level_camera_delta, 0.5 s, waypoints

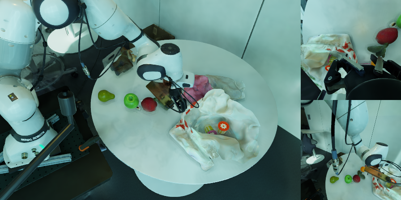R 121 881 690, 14 99 1, -54 7 84, 88. Camera 999, 0 77 64, 100 0 0

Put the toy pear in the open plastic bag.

R293499574504541511499
